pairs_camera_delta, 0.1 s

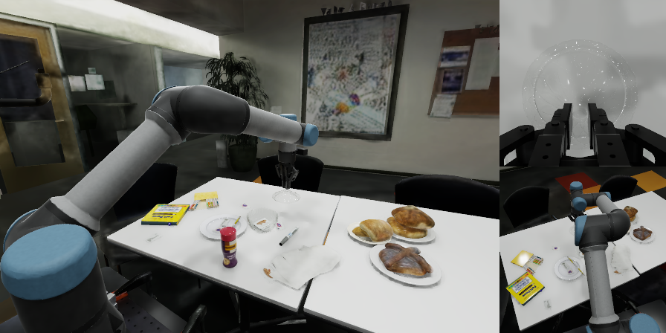R 162 78 1088, 2 96 28, 56 22 -80, 13. Camera 527, -3 -96 -29

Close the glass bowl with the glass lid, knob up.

position x=-50 y=-2 z=-69 rotation rx=+0.4 ry=+0.1 rz=-0.3 grip=-13
